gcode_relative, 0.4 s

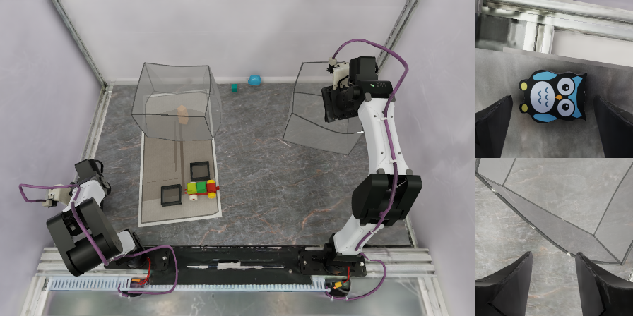R 405 -301 229, 55 11 -83, 25 -97 4, 46. L 136 492 25, -15 68 -72, 98 19 -2, 84. Camera -167 -24 966, 49 2 -87, 3 -100 -1

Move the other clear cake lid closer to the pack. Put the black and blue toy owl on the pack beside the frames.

T1 G91 G1 X17.2 Y-49.6 Z-0.2 A1.0 B-1.4 C-9.7 S46.7
T2 G91 G1 X0.0 Y0.0 Z0.0 A0.0 B0.0 C0.0 S84.8
